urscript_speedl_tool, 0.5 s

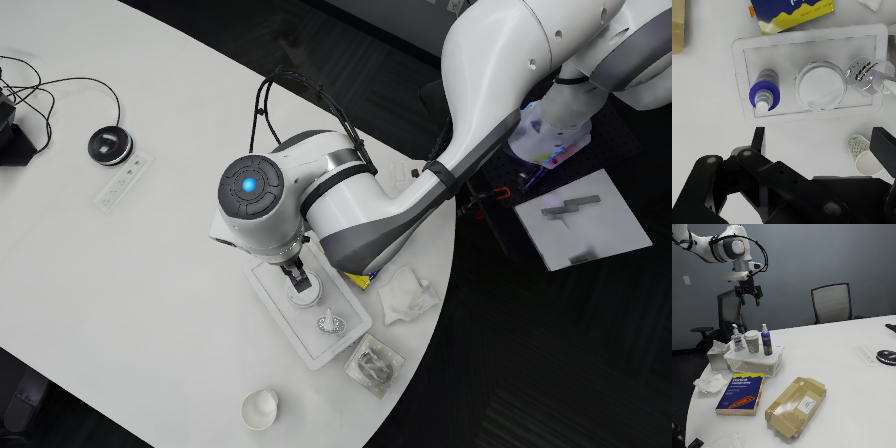R -88 685 132, 0 100 -2, 51 -1 -86, 87. Camera 1096, 0 96 28, 100 0 0

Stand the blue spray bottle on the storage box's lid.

speedl(in_tool([0.001, 0.001, 0.001, -0.01, 0.00, 0.00]), a=5)
rq_move(1)
